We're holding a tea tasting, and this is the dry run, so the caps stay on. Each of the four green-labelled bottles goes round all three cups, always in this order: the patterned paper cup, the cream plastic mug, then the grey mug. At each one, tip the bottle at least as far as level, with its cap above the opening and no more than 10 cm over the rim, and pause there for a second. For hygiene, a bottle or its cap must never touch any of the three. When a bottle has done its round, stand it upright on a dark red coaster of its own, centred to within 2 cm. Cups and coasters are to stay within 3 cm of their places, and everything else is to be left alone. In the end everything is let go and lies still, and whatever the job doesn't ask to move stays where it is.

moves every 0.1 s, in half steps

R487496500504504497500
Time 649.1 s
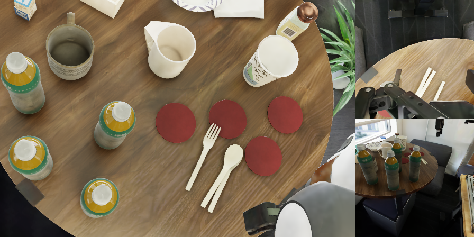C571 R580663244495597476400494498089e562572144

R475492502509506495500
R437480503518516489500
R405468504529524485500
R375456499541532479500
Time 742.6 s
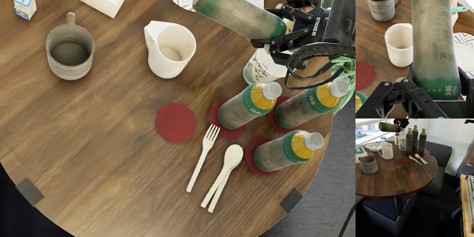C571 R579667334430567526532496595060e582610205

R502492501
R501496498
hold
hold
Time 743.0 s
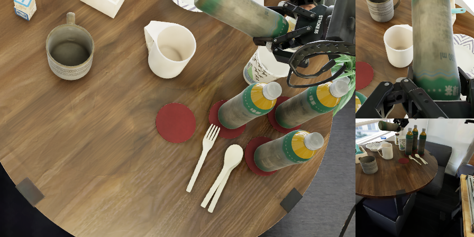C571 R579667334430567527532495595060e582611205

R499502497
R499502497
R499502497
R499502497
R499502497
R499502497
R499502497
R499502497
R499502497
R487498500
R471492504498498499490
R431486512498494499490
R393484516496492498490
R357490513495488497490
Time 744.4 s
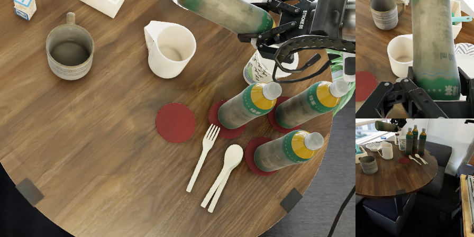C571 R572666335429566524530497595060e580611206

R339500509494486495490
R336514501494486495490
R341526494494486495490
R361532490494488495490
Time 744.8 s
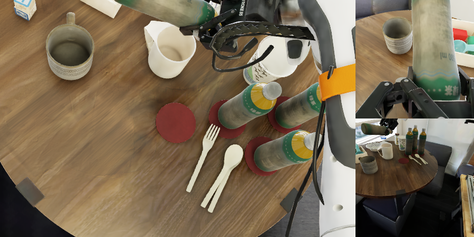C571 R542667335425565514520502598060e571611208

R381532486494490495490
R418526491496492494490
R449518496499496493490
R481512502501500494490
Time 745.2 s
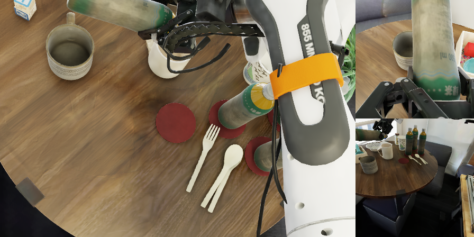C571 R526670333424565508515505599060e566611209

R500510504503502495490
R508508506503502495490
R508508506503502495490
R508506506503502495490
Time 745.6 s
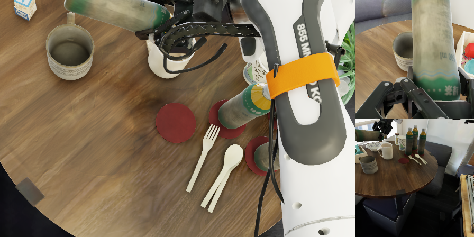C571 R526670333425565508515505599060e566611209

R508506506503502495490
R507506503
R504504502
hold
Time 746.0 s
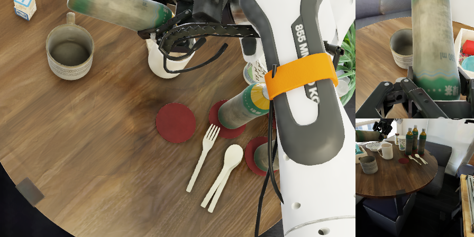C571 R527671333426566509516504599060e566611209

hold
hold
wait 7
R486500496
R473502496500496500490
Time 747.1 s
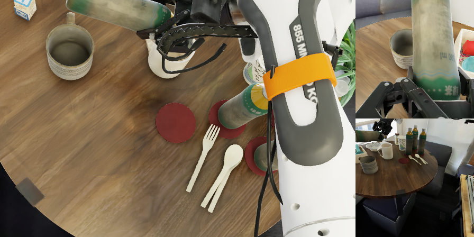C571 R526671333426567509515504599060e565610209

R435506494498494499490
R400508491498490499490
R367512491498490499490
R346516490498490499490
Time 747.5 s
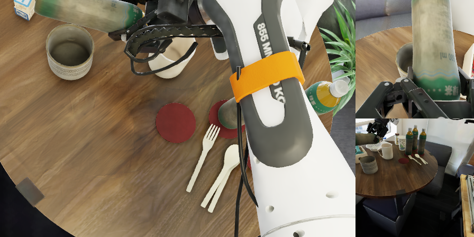C571 R511671331426567505510504599060e560610209

R340520487500490500490
R343522486499490502490
R364522489499492502490
R384520492498494499490
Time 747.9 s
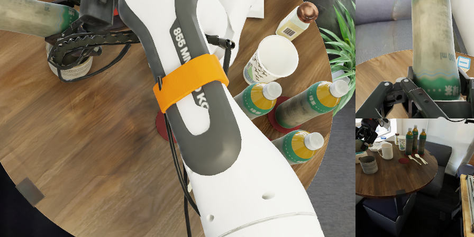C571 R489672328426567501505504600060e552610209

R421518498
R447514504500498500490
R474508512
R492508516
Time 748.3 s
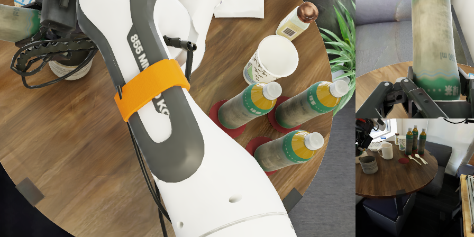C571 R477674325426568499502503600060e548611209

R500506518
R503506517
R503506517
R503506517
R500502515
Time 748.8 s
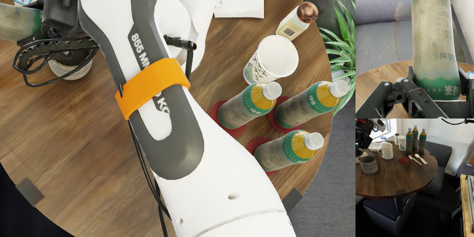C571 R478675326426568500503504600060e548612209

R498498510
R496494505
R496494498
R498494495
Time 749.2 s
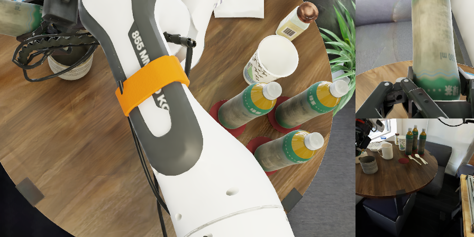C571 R477675328426567501504503600060e548614210

R501496494
R501500494
R503500495
R502502496
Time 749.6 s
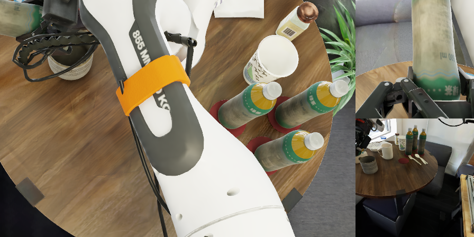C571 R477675328426567500503504600060e548614210

hold
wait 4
R512498493499500493490
R523496489499498488490
R554482474500496471490
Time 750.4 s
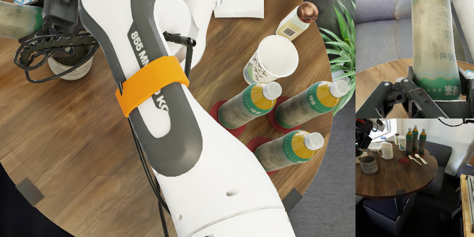C571 R478676327427569499503504600060e548614210

R582466461500496458490
R611448446500496443490
R624436432499496436490
R629432421499498431490
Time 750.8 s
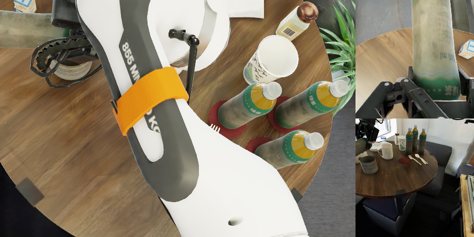C571 R492672323446584497500504600060e548608207

R630436415499500431490
R628444416500500429490
R626454415500500429490
R621466422498500428490
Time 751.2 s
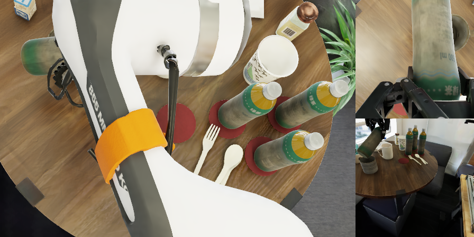C571 R514662312486599496501504600060e545597197

R618476427500500429490
R611488437500500429490
R608498444501500428490
R603508449501498428490
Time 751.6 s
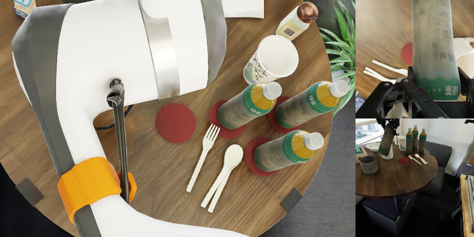C571 R532660305525597496503503600060e542593191

R601516454501498428490
R597524457501498428490
R596530461501498428490
R587540466498496433490
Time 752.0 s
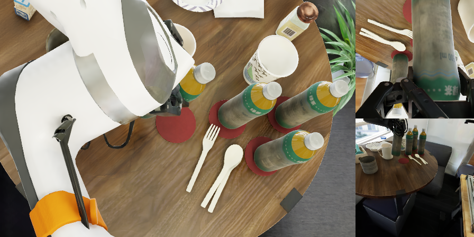C571 R546664300559580497505501600060e537592189

R578550470498496437490
R558558479498496453490
R543564485498496466490
R524554491498496481490
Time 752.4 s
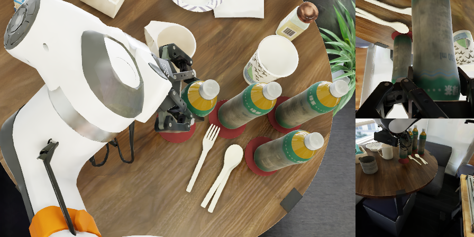C571 R555673297577563496505500600060e534594190

R512542497500494491490
R506522501499494497490
R504508502
hold
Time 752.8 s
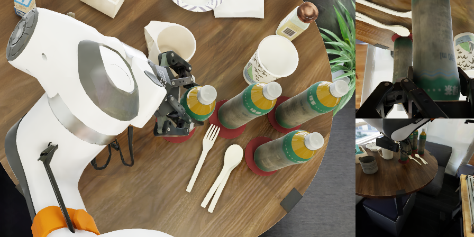C571 R556677297579561495506500600060e532596191

R502498501500494500490
R502498501500494500490
hold
hold
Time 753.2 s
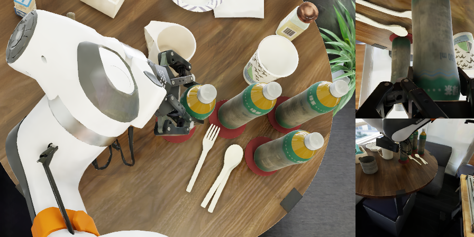C571 R556677297579561497504499600060e532596191

R502506496
R502514496
R502516496
R501514498
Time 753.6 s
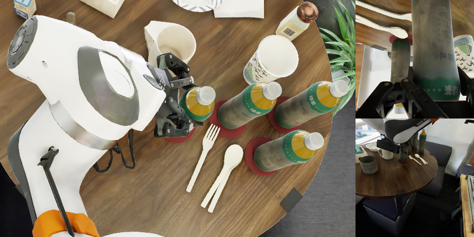C571 R556679297579561498503500600060e532596190

R501508498
R500504500
hold
hold
hold
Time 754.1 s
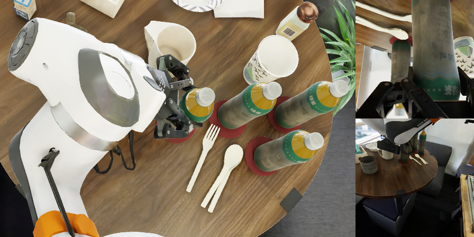C571 R556680297579561498503500600060e532596190

R499500502499500502529
R499500502499500502529
R499500502499500502529
R499500502499500502521
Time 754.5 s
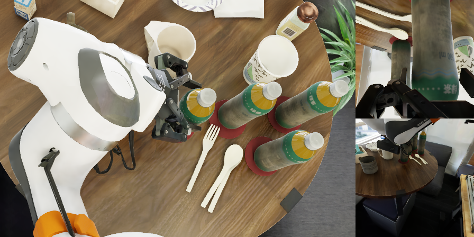C571 R556679297579561498503500600080e532596190

R493496501499500502513
R484490501
R459470503
R435450503
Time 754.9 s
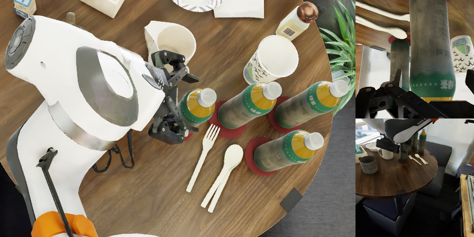C571 R555678297579561499502499600089e532595190

R410420500
R395400497
R407398496
R424404498495504502500
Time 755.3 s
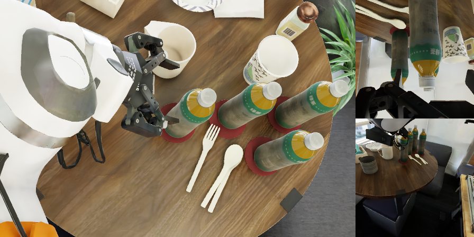C571 R542662298580560501501498600089e529595188

R450434499495506502500
R467458500495506502500
R479488503495506502500
R483506503495504502500
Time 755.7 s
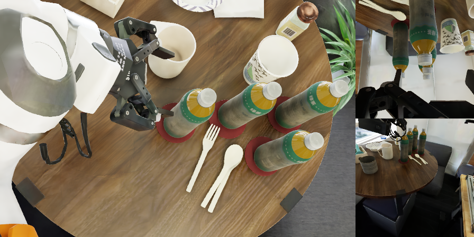C571 R538652298580561501501497600089e527596188

R486516502493504501500
R487518499492504503500
R487516499494504504500
R487514499494504504500
